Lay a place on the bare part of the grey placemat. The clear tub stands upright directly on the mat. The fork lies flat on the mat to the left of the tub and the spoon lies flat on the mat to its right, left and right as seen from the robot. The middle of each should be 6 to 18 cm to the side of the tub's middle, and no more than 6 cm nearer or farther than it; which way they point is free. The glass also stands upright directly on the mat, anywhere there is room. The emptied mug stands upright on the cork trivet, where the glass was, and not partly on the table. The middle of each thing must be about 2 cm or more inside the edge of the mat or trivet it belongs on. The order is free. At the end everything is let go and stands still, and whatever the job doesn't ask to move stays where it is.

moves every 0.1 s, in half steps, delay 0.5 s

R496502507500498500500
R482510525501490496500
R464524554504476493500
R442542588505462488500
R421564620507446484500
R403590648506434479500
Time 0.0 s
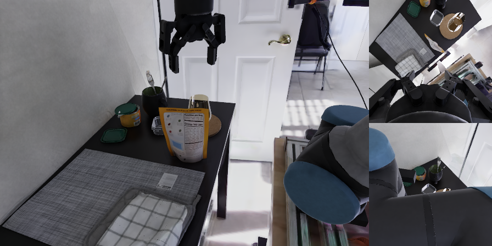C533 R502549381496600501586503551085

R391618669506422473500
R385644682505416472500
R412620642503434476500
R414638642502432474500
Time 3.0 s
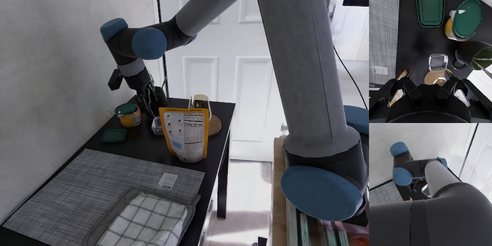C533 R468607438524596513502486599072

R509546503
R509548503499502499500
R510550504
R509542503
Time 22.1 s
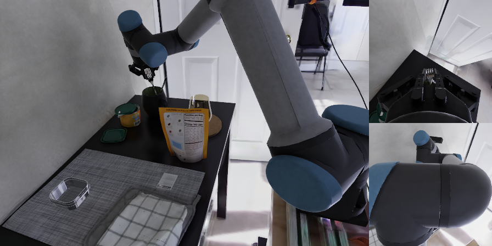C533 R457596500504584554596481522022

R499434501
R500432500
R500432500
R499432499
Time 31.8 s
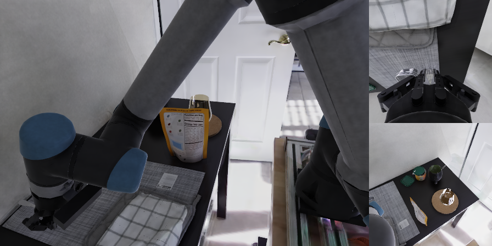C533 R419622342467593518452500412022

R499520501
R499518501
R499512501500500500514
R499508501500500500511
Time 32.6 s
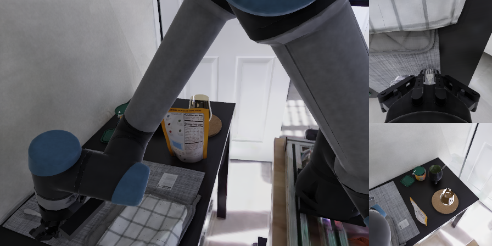C533 R419629342467593518452500412022

hold
hold
hold
hold
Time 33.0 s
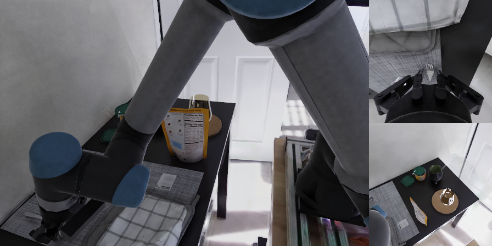C533 R419630342467593518452500412033

hold
hold
R506488497500500500505
R510478495500500500505
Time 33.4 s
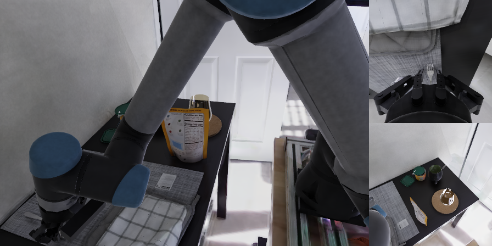C533 R419630342467593518452500412033

R514466494500500500505
R517458491500500500505
R518454489
R518452489
R518450489
R517456491
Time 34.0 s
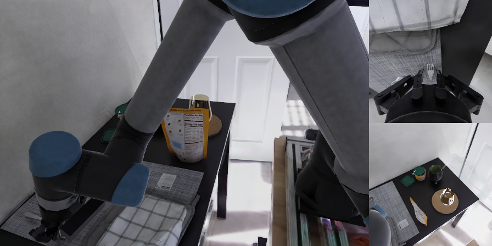C533 R420628342467593518452500412037

R514466491
R511478494
R507486496
R506492497
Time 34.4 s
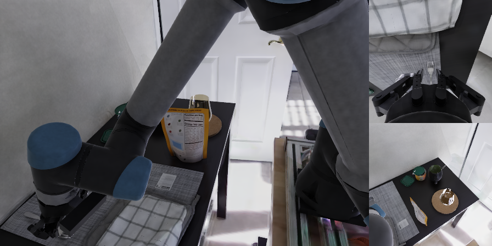C533 R421623341467593518452500412038

R503494497
R503494497
R503496497
R503496497
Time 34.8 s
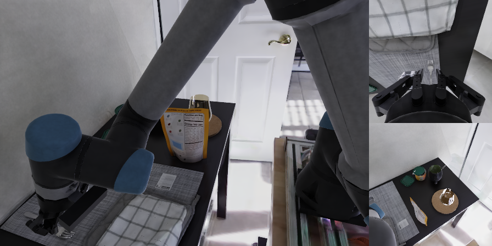C533 R423620340467593518452500412038

hold
hold
hold
hold
R496500510500504500500
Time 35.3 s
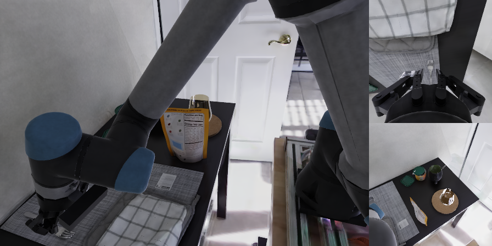C533 R423619340467593518452500412038

R487498540499516499500
R477492583496532496500
R465484640493554496500
R460474698491576495500
R465466755490596493500
R475472712491580495500
R487464748491592492500
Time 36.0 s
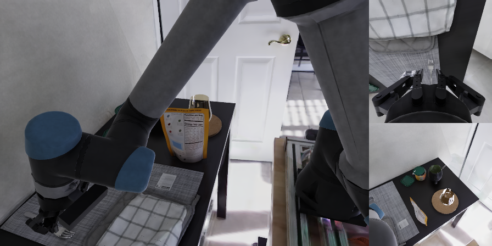C533 R422618344468593519447500415038

R507454783491606492500
R510462733494586495500
R532452773494602495500
R531464704496576496500
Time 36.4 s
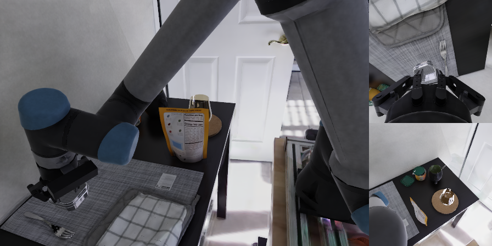C533 R418615366477594524425499434038

R555452746497592494500
R588438781497608494500
R576448732497590494500
R608436759498602493500
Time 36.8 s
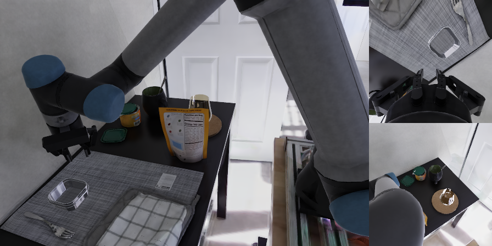C533 R418610395490595528405499467038

R586454689500576494500
R614442713500588494500
R642432726501596493500
R620446683503578494500
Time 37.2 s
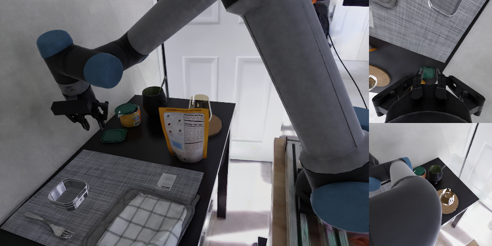C533 R425603425503596528400501506038

R640438688504584493500
R649438677504584493500
R653438667504582493500
R642444646504574493500
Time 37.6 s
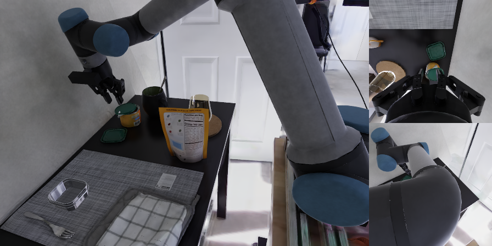C533 R437595450514596525409503541038

R614458612503558494500
R578474572501538496500
R547488544500522497500
R525496523500512497500
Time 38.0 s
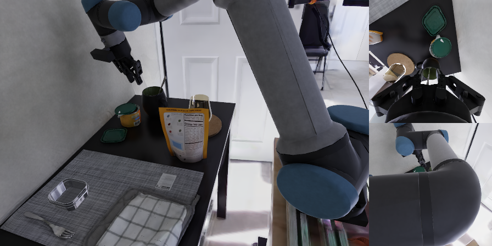C533 R454587473525595519429504570038

R512502514
R506504508
R502506507
R500506506
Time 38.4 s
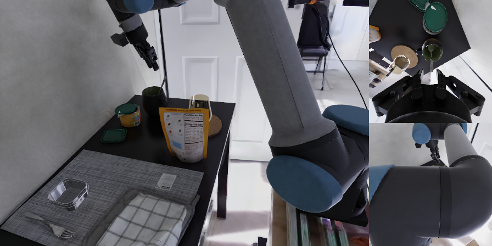C533 R467582485531594514447505585038

R502504504
hold
hold
hold
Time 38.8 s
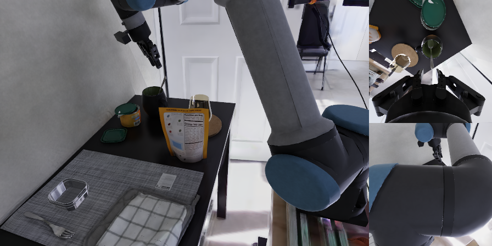C533 R468581486532594513449505586038

hold
hold
R501510501501496501500
R504522504
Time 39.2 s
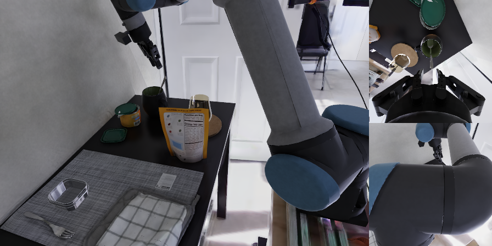C533 R469582487532594513449505586038

R507532507501494501500
R510538510500492500500
R512542511500492500500
R515546511500492500500
R515548511500492500500
R515546511500492500500
R515546511500494500500
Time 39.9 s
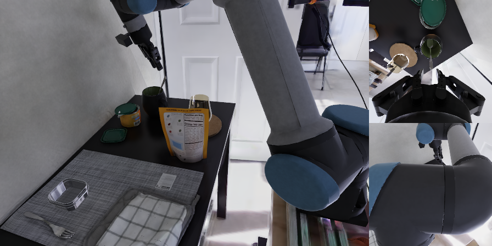C533 R469584487531594514448505585038

R514546508
R514548508
R516550507
R514544505
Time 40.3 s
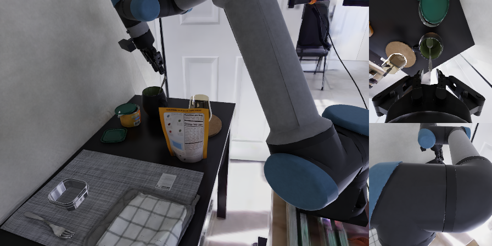C533 R471590489531594515445505583038

R512538505
R512534505
R510528504
R509522503
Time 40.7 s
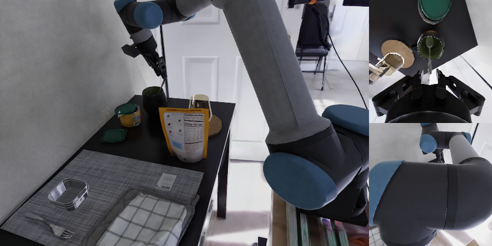C533 R472595490530594516443504582038

R506516500500500500463
R503512500500500500463
R503508500500500500463
R501506499
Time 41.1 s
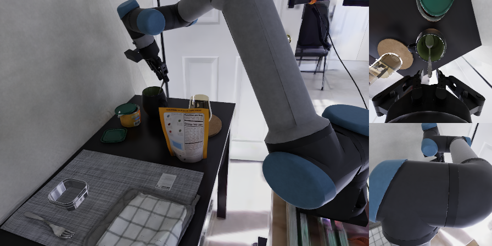C533 R474599491530594516443504582038

R501504499499500499476
R501504499499500499487
R501504499499500499487
R501504499499500499487
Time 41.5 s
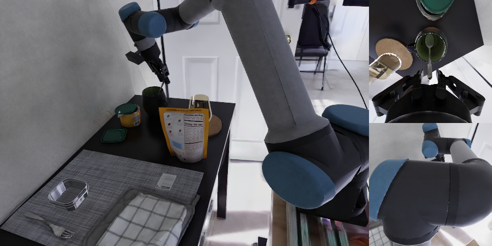C533 R474601491530594516443504582024

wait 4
R503492500
R504480501
R506468503
R506456505
R504458504
R504452507
R504450507
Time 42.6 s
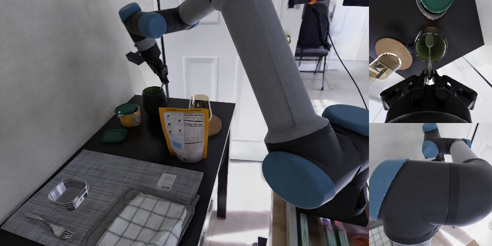C533 R474601491531594516443505582014

R506446508
R507442507
R506450505
R502448504
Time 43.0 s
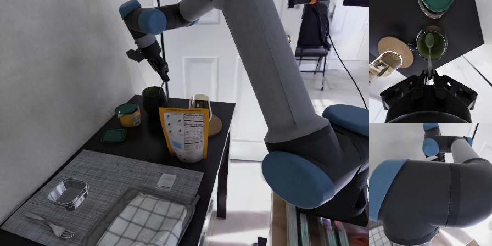C533 R475597491531594515443506582014

R500446503
R497442500
R497440500
R496438499
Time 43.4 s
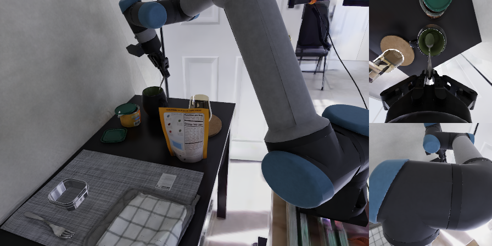C533 R476593492531594515443506582014

R496438499
R494436497
R494436497
R494436497
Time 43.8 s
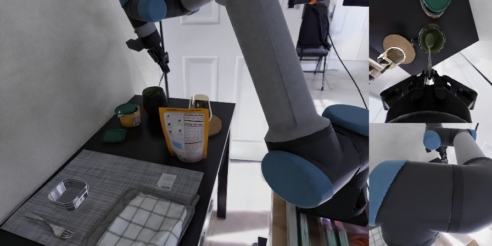C533 R476588492531594515443506582014

R493436496
R494436495
R494436495
R494436495
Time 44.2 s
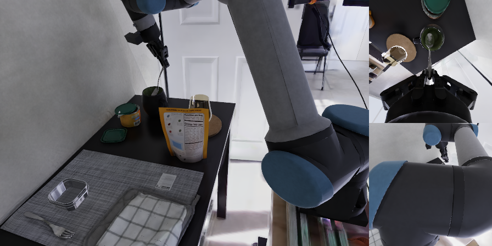C533 R476582492531594515443506582014

R494436495
R493438496
R493438496
R496450496
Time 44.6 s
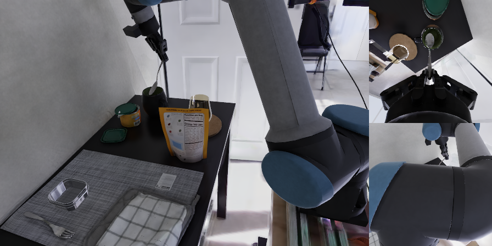C533 R476576492531594515443506582014

R496460496
R496472496
R497478497
R497482497
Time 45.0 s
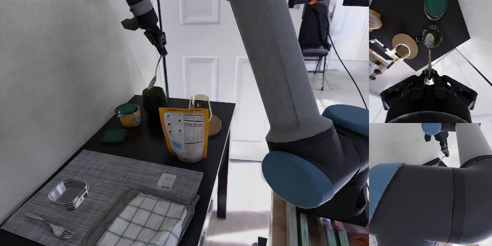C533 R475570492531594515443506582014

R497484497
R497486497
R497490497
R499494499
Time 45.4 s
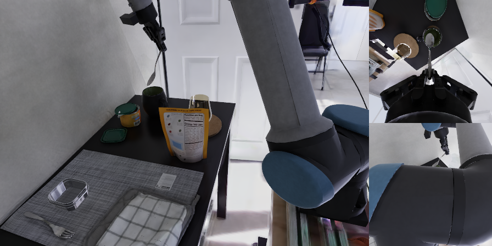C533 R475567491531594515443506582014

hold
hold
hold
R500504500
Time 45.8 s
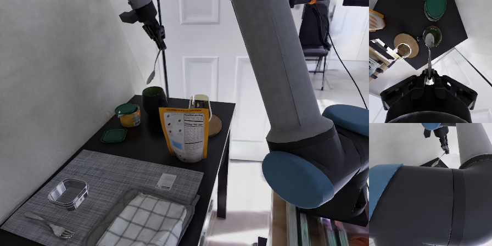C533 R475565491531594515443505582014

R500504500
R500504500
R500504500
R500504500
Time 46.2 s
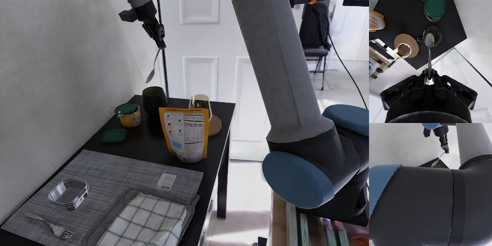C533 R475565491531594516443505582014

R500504500
R499506499501500501490
R490510493503504503490
R478516482506508505490
R462522467510512510490
R446528452516518512490
R433536434520522516490
R421544418525528520490
R412550401528532526490
R405556384529536530490
R402560368530540536490
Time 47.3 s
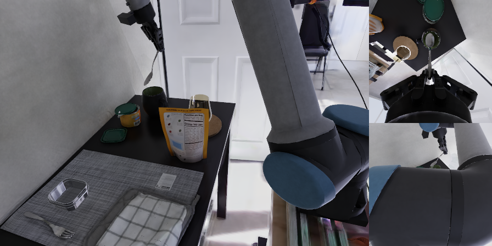C533 R472568489529594517446501584014

R401564351530542541490
R405566335528546546490
R412566319527548550490
R421566306523548554490
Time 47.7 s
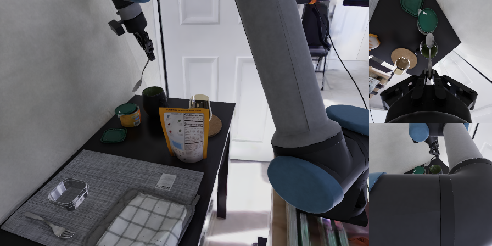C533 R462574479523594524457488589014

R433564296520550557490
R446560288516550562490
R460556282512550563490
R475552280508548565490
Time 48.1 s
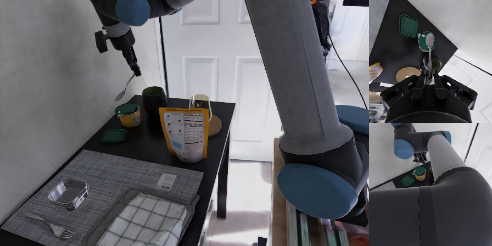C533 R450582461512594532477471593014

R491546281502548565490
R505542286499546565490
R518536293495544564490
R531530302491540563490
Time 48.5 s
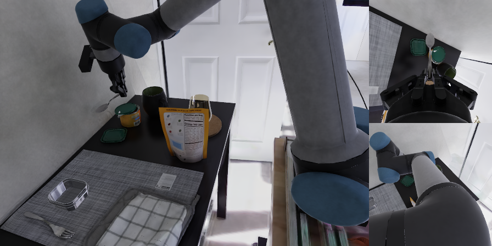C533 R442591436498592539505461592014

R540524316486538558490
R548518329484534556490
R551514345483530550490
R552510362482528546490
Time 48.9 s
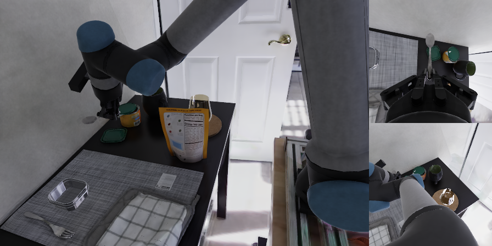C533 R441597410481588543533465587014

R551506381483524539490
R548504402486520533490
R538502424487514526490
R528500447491510519490
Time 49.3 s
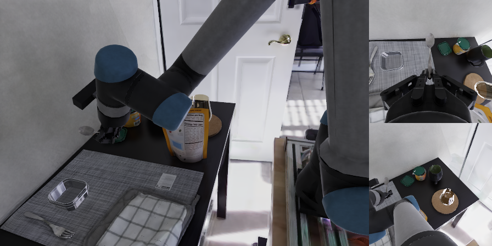C533 R445600388467584542553480582014

R517498467493506513490
R509496481496504507490
R504496490
R501496496
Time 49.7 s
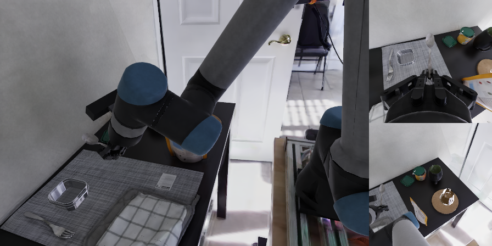C533 R452601374458581540563494577014

R500496497
hold
hold
hold
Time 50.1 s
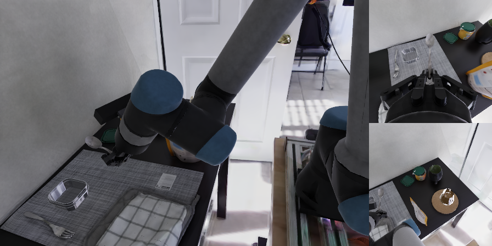C533 R454602370455580539565500576014

hold
hold
hold
hold
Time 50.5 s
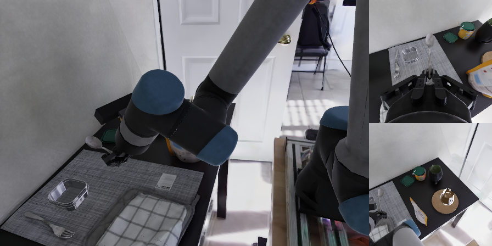C533 R454601370455580539566500576014

R493510504
R486520506
R479530508
R475536509
R473540511
R472542512
R472542512
R478534509
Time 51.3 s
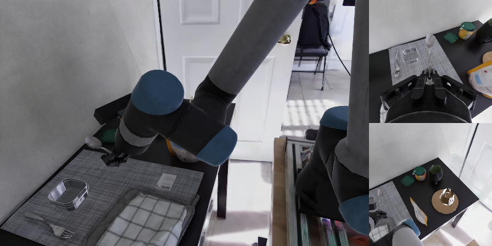C533 R453602370455580539565500576014

R478534509
R478536509
R475538509
R473542511
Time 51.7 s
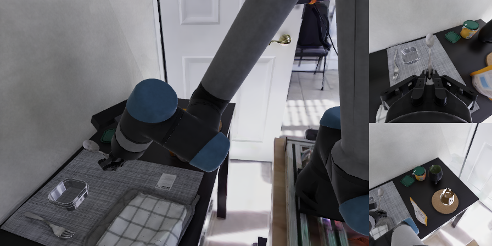C533 R450607371455580539565500576014

R472544512
R472544512
R471544511
R478536509
